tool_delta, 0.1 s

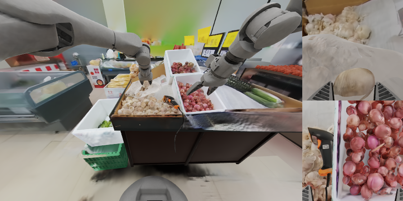R 287 241 459, -2 86 51, 100 0 3, 119. L -41 273 709, -1 73 68, 100 0 1, 60. Base. Camera 474, 0 54 84, 100 0 0

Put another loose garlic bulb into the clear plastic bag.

R500500500500500500500 L499503507499500499496 B500500500
